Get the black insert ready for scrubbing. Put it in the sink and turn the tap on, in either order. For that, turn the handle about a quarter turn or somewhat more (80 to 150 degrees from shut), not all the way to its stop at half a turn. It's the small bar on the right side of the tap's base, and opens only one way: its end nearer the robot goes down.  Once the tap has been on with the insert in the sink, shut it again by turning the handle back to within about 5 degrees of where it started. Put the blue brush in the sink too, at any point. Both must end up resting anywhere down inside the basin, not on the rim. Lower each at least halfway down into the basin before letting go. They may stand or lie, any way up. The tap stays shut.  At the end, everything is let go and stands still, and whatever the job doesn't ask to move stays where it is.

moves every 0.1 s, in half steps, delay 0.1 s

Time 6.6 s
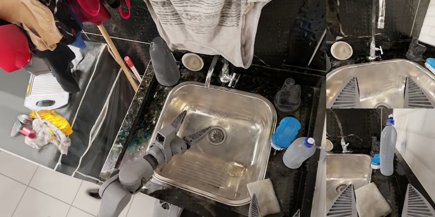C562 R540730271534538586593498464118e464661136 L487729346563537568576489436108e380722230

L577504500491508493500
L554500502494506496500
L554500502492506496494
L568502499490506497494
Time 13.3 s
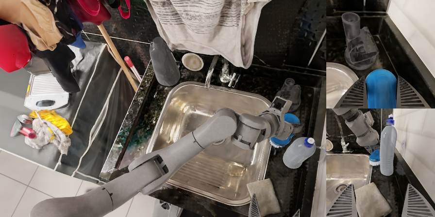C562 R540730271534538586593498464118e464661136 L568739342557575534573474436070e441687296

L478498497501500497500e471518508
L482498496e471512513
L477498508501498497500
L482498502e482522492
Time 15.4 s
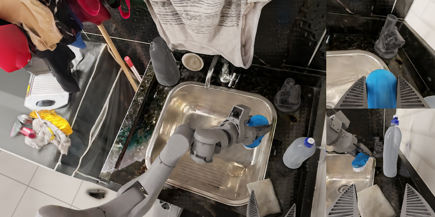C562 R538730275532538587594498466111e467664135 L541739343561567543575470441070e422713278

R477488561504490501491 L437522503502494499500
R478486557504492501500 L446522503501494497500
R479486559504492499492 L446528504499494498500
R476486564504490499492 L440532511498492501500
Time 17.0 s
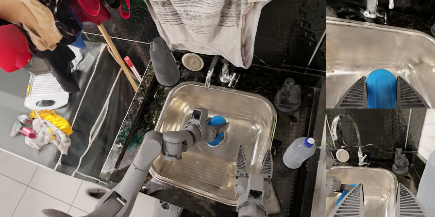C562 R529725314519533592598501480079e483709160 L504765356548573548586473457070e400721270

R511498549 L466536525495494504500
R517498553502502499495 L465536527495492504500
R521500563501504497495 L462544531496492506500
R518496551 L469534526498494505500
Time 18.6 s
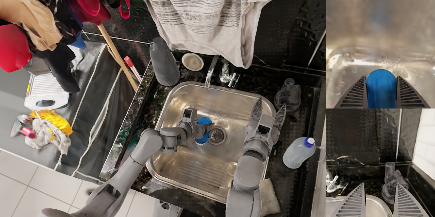C562 R550723355541532586590501457070e486722213 L490791367539579547590476464070e392718275

R533494526500514500500e506494545 L499512504
R529494521500512500500e512496534 L499512504
R526494518499510498500 L499508503
R517494511499506498500 L499504503
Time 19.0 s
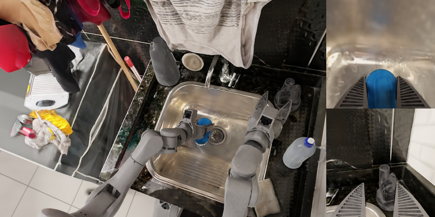C562 R556723359548533581586501449070e485721220 L489793367539579547590476465070e392718275

R513494508500506500500
R515496507500506500500
R515496507e517502511
R519496506499506498500e520504508
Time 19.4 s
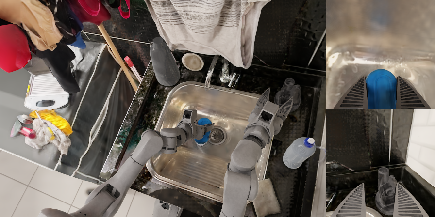C562 R557722361550534580584501446070e485720224 L489794367539579547590476464070e391718275

R518496504499506498500
R513498506502506499500
R511496507
R510498505e515502507
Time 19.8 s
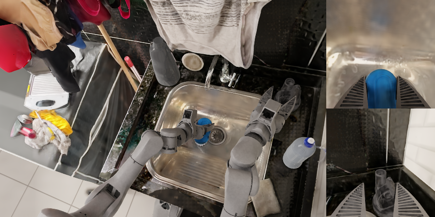C562 R560722362553533578583501444070e487720225 L489794367539579547590476464070e391718275

R509498501e517504505
R510498498
R506498500
R506498500
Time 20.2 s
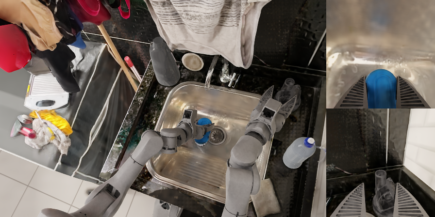C562 R560722363553533578582501443070e488720226 L489794368539579548590476464070e391718275

R506498498
R504498499
hold
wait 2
R514504521 L500500500500500500514
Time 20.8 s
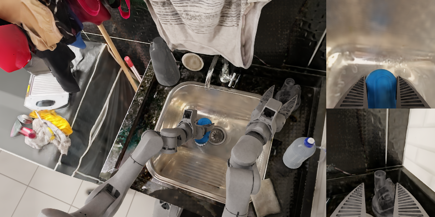C562 R561722363554533578582501443070e489720227 L489794368539579548590476464070e391718275

R528506541 L500500500500500500511
R528506547500500500489 L500500500500500500519
R523504545500500500489 L500500500500500500514
R520504537500500500489 L498476494500500500508
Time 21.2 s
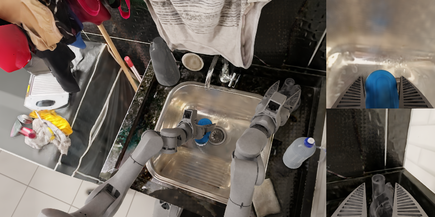C562 R566723369555533577581501442061e492719232 L489794368539579548590476464087e391718275

R517504534500498500495e532496523 L495454491
R507502521500498500464e527500509 L492436484501500497500
R508498505499500498467 L491432480502500499500
R500498500499500498484 L493448481
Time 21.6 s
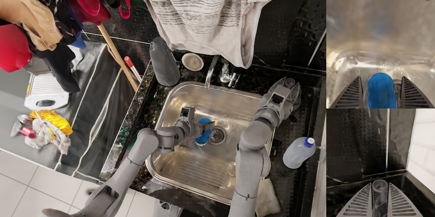C562 R569724374554533577582501442036e496718236 L487784367539578549591477465091e391719273

R496500501500500500486 L490446484508500499500
R496500501500500500486 L480438486516498496500
R496500501500500500486 L483460487510498498500
R496498501 L473462495513496500500
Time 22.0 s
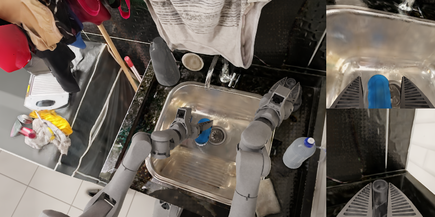C562 R569724374554533577582501442035e497718236 L485773364540574554591478464091e389721267

Re511504496 L467446497521496499500
Re513504495 L475462496515498501500
R493484498 L475464490515498499500e480506463
R478470497500498500490 L468446494521496499500e474504452
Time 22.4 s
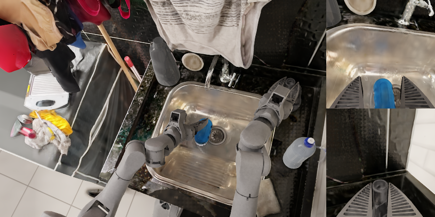C562 R569724374554533577582501442035e497718235 L480764364539567563591482464091e383721262

R476472498 L473454491516496498500
R466482489502494499490 L475458490515498499500
R453490483503490497490 L476454492517498500500
R452500479503490497490 L476458494517498500500
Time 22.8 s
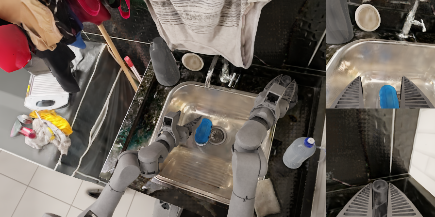C562 R563718373552531579583501445035e496718235 L475753363537558572592486464091e378722255

R463504481502492499490 L483470493512498498500e487500464
R471500485502494499490 L487480494508498499500e499504467
R473500491502494499490 L491486493
R476500492500494500490 L492488496504500499500
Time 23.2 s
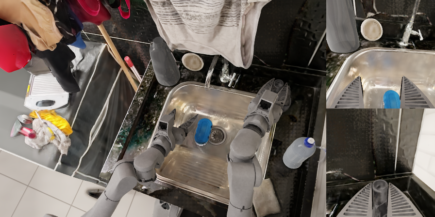C562 R556718370549529582586501449035e495721228 L471747363536552577593489464091e375721249

R480500492500494500490 L495490498
R481502494 L493492498503498501500e502502487
R481506494 L496492499e505504485
R482506496500496500490 L499496496502500499500
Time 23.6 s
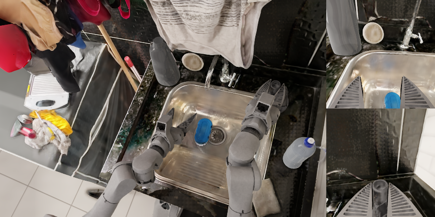C562 R554717369547528584587501451035e495722226 L470745363536550579593489465091e374721248

R483506495e509506484 L497496497
R485502495 L497494497
R492500495 L497494499502500499500
R494502496
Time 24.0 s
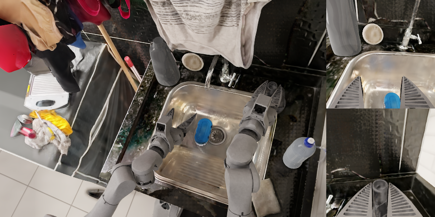C562 R551717368546528584588501452035e496722224 L470744362536549579593489464091e374721247

R495502498 Le503502490
R496502499 Le505502492
R496502499
hold
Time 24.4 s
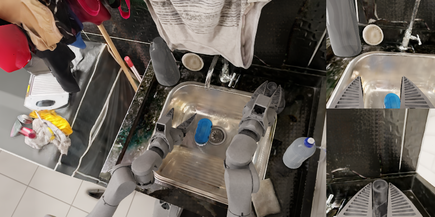C562 R551717368546528584588501452035e496722224 L470744362536548580593489464091e374721246

hold
hold
hold
hold
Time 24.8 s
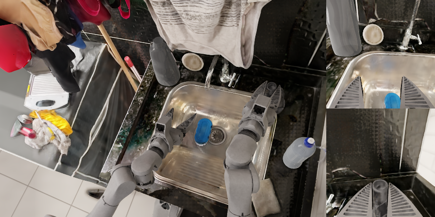C562 R551717368546529584588501452035e496722223 L470744362536549579593489464091e374721246

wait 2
R480506492500496500490
R458512483500494500490
R443518478500494500490
R439522473498494501490
R451520475498494501490
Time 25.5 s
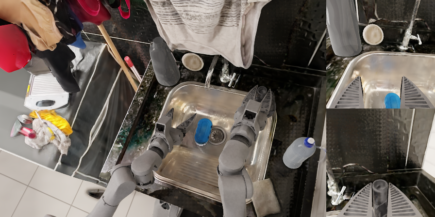C562 R541720365542529586590501456035e494723218 L470744362536549579593489464091e374721246

R454530478498496501490
R451540477496496499490
R452544479496494499490
R469554484494496502490
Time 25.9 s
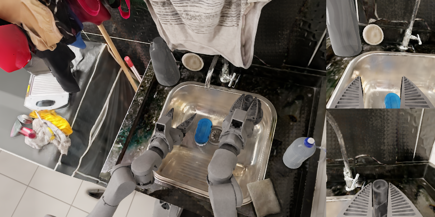C562 R530726361538531587592501460035e491724210 L470744362536549579593489464091e374721246

R479566489494496502490
R478570491492496503490
R481574494492496503490
R484576497492496503490
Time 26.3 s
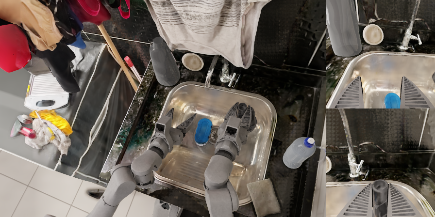C562 R525737359535535587593501462035e491724205 L470744362536549579593489464091e374721246

R487574498492496503490
R487574498492498503490
R489576498492498503490
R487570498494496502490
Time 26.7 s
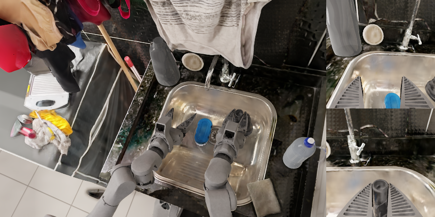C562 R523752358533540586593500464035e491724203 L470744362536549579593489464091e374721246

R489560500
R494552500496498501490e493498498
R496544499e492498501
R500532500
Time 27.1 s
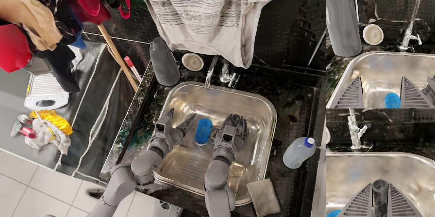C562 R520763358531542585594501466035e491724202 L470744362536549579593489464091e374721246

R504526499
R504522501
R504518501
R504514501
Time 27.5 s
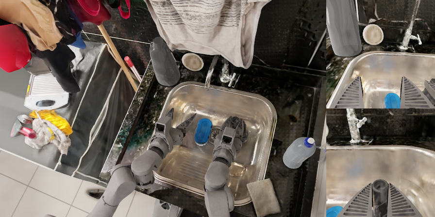C562 R520768358531543585594501465035e490724202 L470744362536549579593489464091e374721246

R504512501
R504512501
R504512501
R504512501
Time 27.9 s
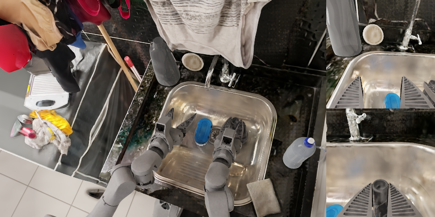C562 R520770358531543585594501465035e490724202 L470744362536549579593489464091e374721246

R504508501
R504504501
R504502501
R504502501
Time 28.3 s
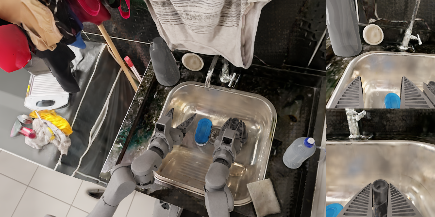C562 R520772358531543585594501465035e490724202 L470744362536549579593489464091e374721246

R504500501
hold
hold
hold
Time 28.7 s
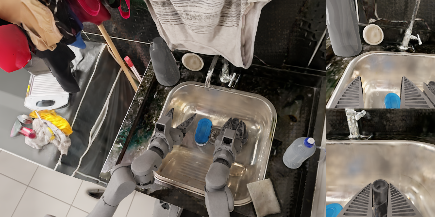C562 R520772358531543585594501466035e490724202 L470744362536549579593489464091e374721246

hold
R500500500500500500521
R500500500500500500521
R500500500500500500517
hold
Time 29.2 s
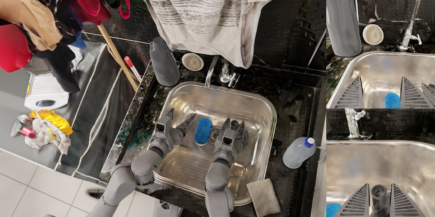C562 R521772358531543585594501466052e490724202 L470744362536549579593489464091e374721246

hold
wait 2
R498476494
R496452489
R489426504502496499485
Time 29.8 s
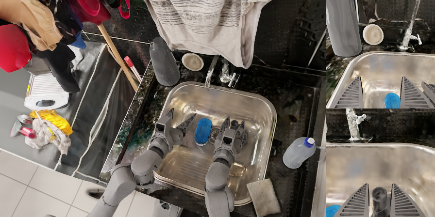C562 R520768358531542585594501466053e491724202 L470744362536549579593489464091e374721246

R482414526506490498485
R474408552511486496466
R469408568514482497477
R478406568512482498482
